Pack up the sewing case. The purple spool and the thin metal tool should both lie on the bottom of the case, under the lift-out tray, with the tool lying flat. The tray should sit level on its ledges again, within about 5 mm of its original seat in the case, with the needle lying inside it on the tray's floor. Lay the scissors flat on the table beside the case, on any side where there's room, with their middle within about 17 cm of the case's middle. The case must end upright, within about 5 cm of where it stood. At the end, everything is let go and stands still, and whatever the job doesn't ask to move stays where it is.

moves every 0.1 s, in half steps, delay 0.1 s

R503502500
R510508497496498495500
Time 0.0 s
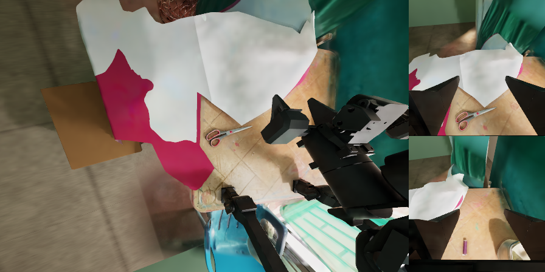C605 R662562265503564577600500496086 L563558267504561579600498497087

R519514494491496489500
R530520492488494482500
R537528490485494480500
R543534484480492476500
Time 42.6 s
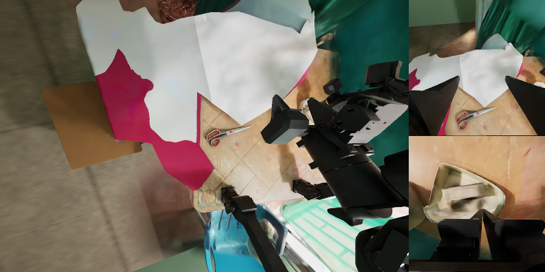C605 R669621277501600500443500582000 L563558267504561579600498497087

R500546500
R500510500
hold
hold
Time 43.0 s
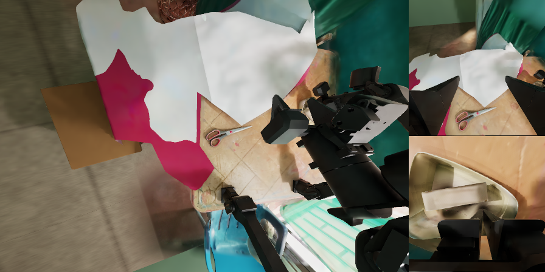C605 R669629277501600500443500582000 L563558267504561579600498497087

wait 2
R500500500500500500514
R500500500500500500509
R500500500500500500508
R500500500500500500495
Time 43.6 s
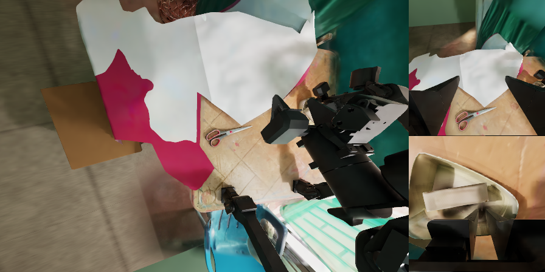C605 R669629277501600500443500582009 L563558267504561579600498497087

R500500500500500500506
hold
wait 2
R500490500
R500480500
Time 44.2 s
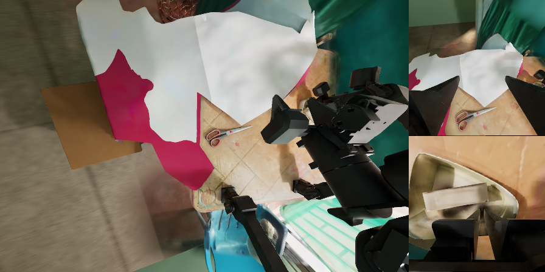C605 R669629277501600500443500582008 L563558267504561579600498497087

R500462500
R500450500
R500444500502500501509
R500444500502500501509
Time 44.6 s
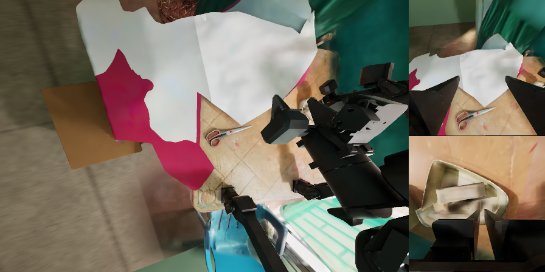C605 R669621277501600500443500582010 L563558267504561579600498497087

R500466500500540500513
R500488500499580502507
R502500501500602503513
R502502501500600503507
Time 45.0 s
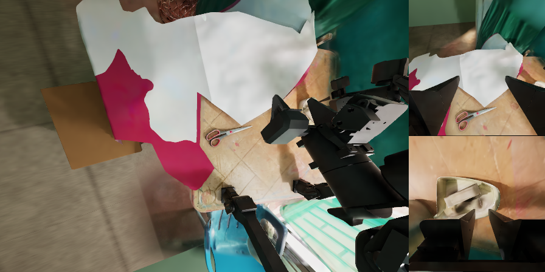C605 R669616277501600500474500597026 L563558267504561579600498497087

R500500500500600503513
R500500500500600503507
R500500500500560503505
R500500500500520500500
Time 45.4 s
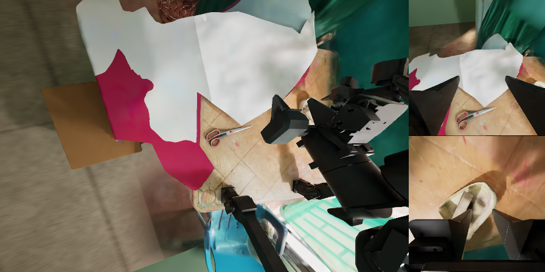C605 R669616277501600500539499592040 L563558267504561579600498497087

hold
hold
hold
hold
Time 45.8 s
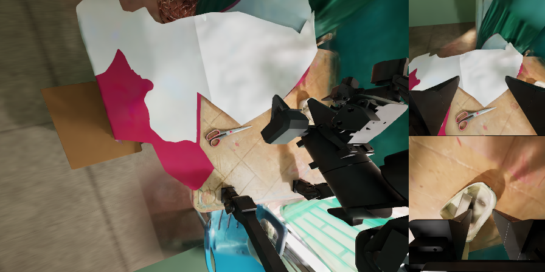C605 R669616277501600500542499591040 L563558267504561579600498497087

R498500496501504498500
R494502484505516496500
R491506469509532494500
R489508457510542493500
R489510453512542494500
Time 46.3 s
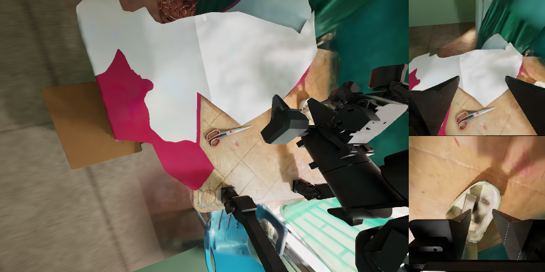C605 R668616273504600504555494584040 L563558267504561579600498497087

R491512457512538494500
R495510469510526497500
R499502487504512498500
hold
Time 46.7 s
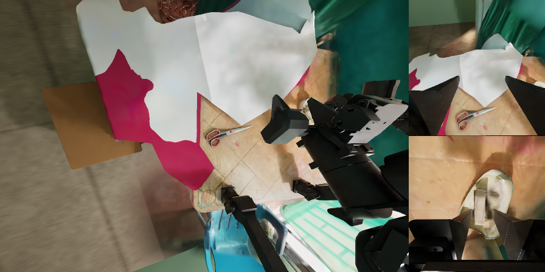C605 R666618265510599509571486569040 L563558267504561579600498497087

hold
hold
hold
R500512500
R501520498
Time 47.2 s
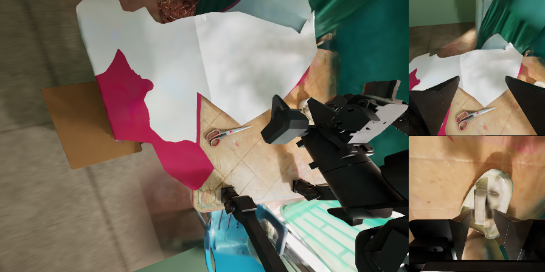C605 R666618265510599509572486568040 L563558267504561579600498497087

R501524496
R501520498
R500520500
R500520500
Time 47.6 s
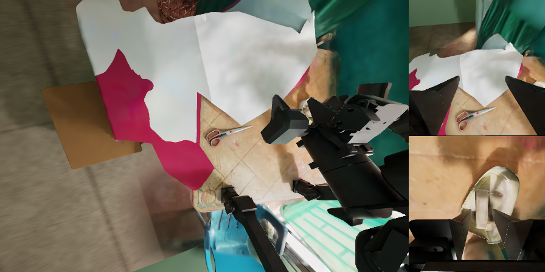C605 R666622265510599510572486568040 L563558267504561579600498497087

R498522499
R500522500
R501512498
R500504500
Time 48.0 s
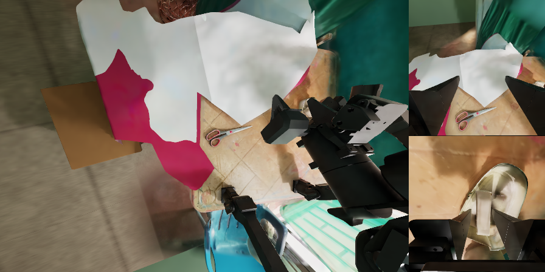C605 R666626265510599510572486568040 L563558267504561579600498497087

R500500500500500500460
R500500500500502500460
R500500500500502500475
R500500500500500500479
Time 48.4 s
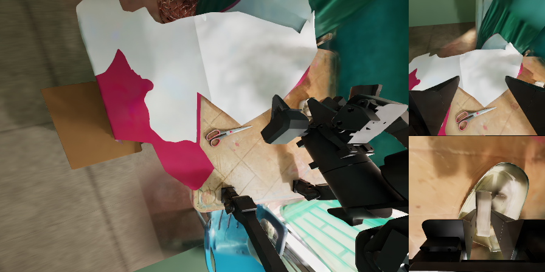C605 R666626265510599509572486568022 L563558267504561579600498497087

R500500500500500500479
R500500500500500500479
R500488500
R500474500
R501448498
R501430498
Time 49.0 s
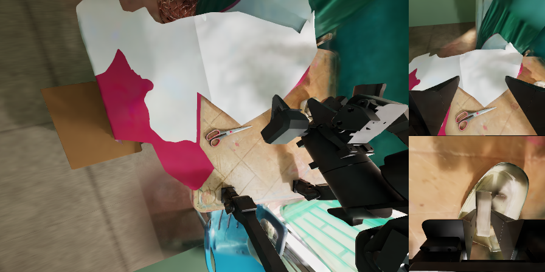C605 R666623265510599509572486568022 L563558267504561579600498497087

R502410497
R505398496
R506392495
R505392493
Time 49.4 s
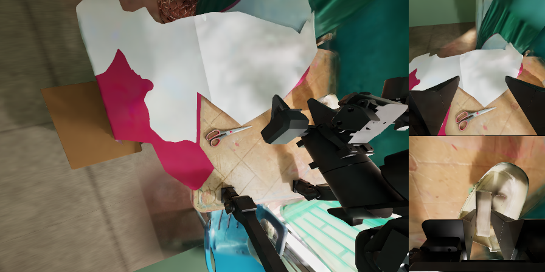C605 R667604264510599509572486568022 L563558267504561579600498497087

R503436495
R501480498
R500504500
hold
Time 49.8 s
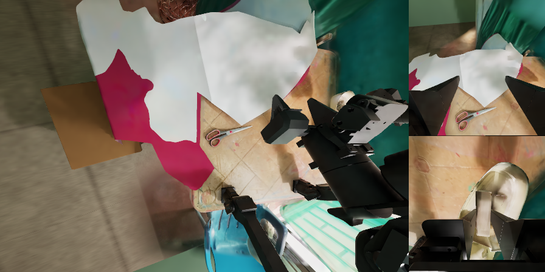C605 R668594264510599509572486568022 L563558267504561579600498497087

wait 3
R515500493
R550496472
R589490438
R612490408
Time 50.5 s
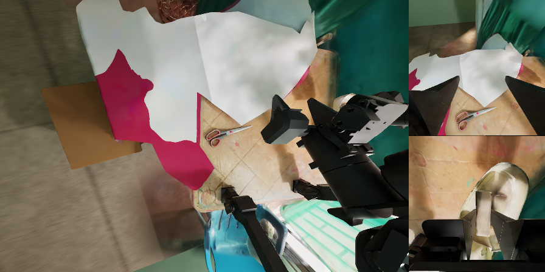C605 R674593260510599509572486568022 L563558267504561579600498497087

R614494385498500499490
R601498373
R576502380
R551506401
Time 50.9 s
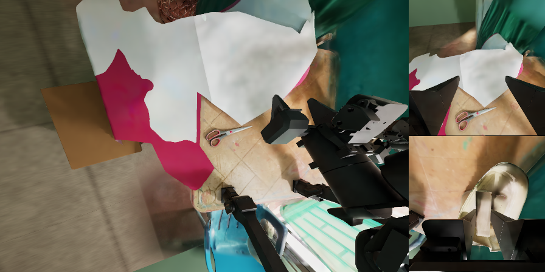C605 R695592237510599508572487568022 L563558267504561579600498497087

R527506438
R509502474
R499500494
hold
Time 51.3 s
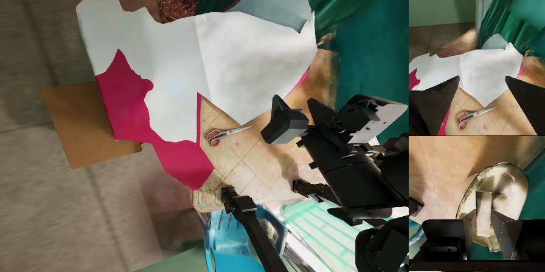C605 R701592226510599509572487568022 L563558267504561579600498497087

hold
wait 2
R500504500 L500500500500500500460
R500508500 L500500500500500500460
R500508500 L500500500500500500474
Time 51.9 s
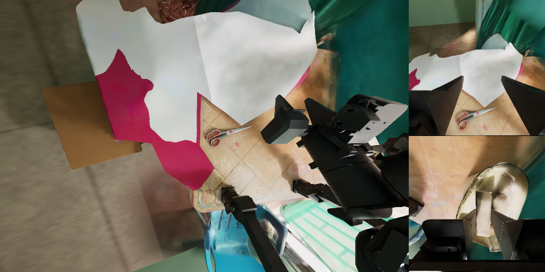C605 R700593226510599509572487568022 L563558267504561579600498497061

R500510500 L500500500500500500495
R500510500 L500500500500500500509
R500508500
R500508500
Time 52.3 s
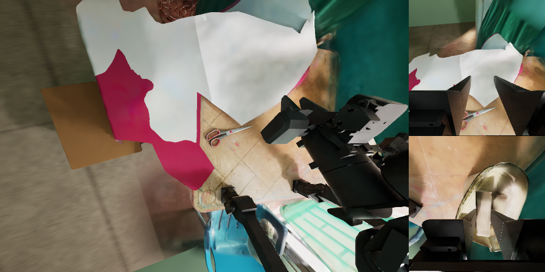C605 R700595226510599509572487568022 L563558267504561579600498497043

R500510500
R500510500
R500508500
R500508500
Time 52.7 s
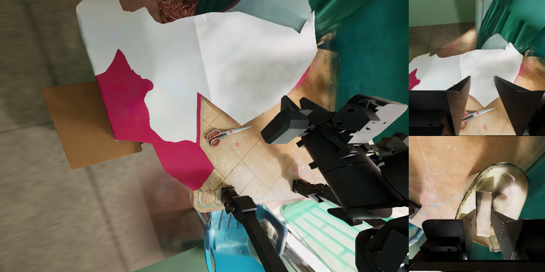C605 R700596226510599509572487568022 L563558267504561579600498497044

R500508500
R500510500
R500510500
R500510500
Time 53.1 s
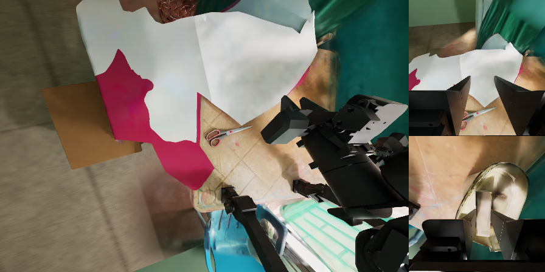C605 R700598226510599509572487568022 L563558267504561579600498497044

R500508500
R500510500
R500510500
R500508500
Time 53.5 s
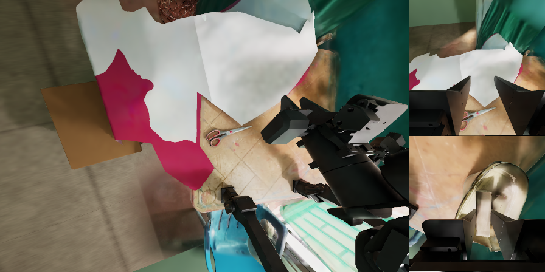C605 R700600226510599509572487568022 L563558267504561579600498497044

R500508500
R502508501
R500510500
R500510500
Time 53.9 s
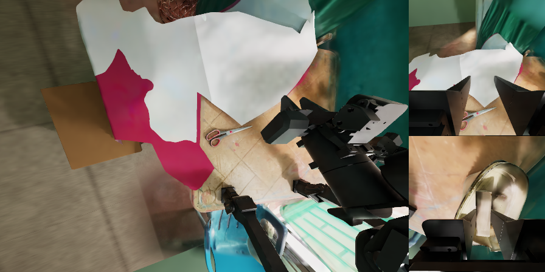C605 R700602226510599509572487568022 L563558267504561579600498497044

R500510500
R500510500
R500508500
R500508500
